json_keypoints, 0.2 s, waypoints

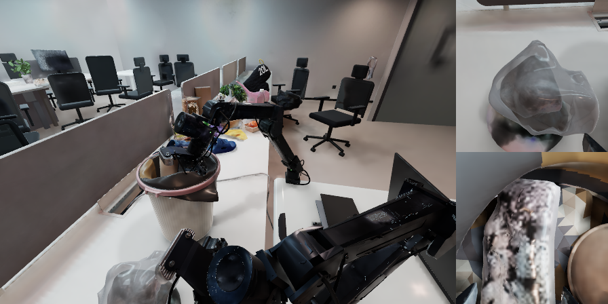R 393 67 218, 38 34 -86, 66 -75 -1, 52. L 280 361 223, 87 -10 -48, -11 -99 1, 87. Camera 148 523 599, 18 -86 -49, -98 -21 0
{"right": {"points": [348.1, 25.4, 320.9, 369.4, 93.6, 218.1, 417.0, 39.9, 217.3]}, "left": {"points": [176.1, 373.1, 280.8, 274.5, 307.9, 223.2, 286.1, 414.3, 221.9]}}

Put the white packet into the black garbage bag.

{"right": {"points": [342.8, 20.3, 335.3, 367.6, 90.1, 234.3, 415.0, 35.7, 234.1]}, "left": {"points": [176.0, 373.1, 280.5, 274.5, 307.6, 223.0, 286.1, 414.8, 221.7]}}
